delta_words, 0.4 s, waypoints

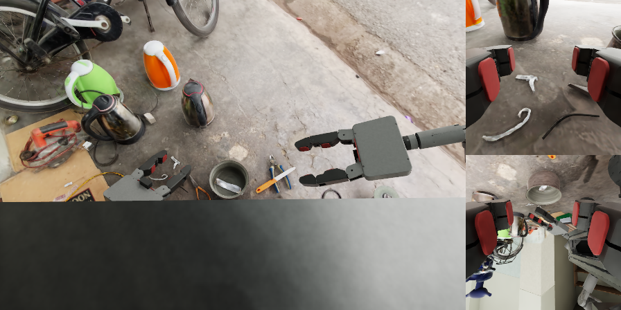R 245 713 289, -85 53 0, 0 -1 -100, 106. L -243 884 361, 48 40 78, 84 6 -54, 106. Base. Camera 967, 0 91 41, 100 0 0

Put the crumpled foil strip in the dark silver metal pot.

R right 0 L left 23 down 44 away 21 tipaway 4 ccw 12 tipright 3 B500500500
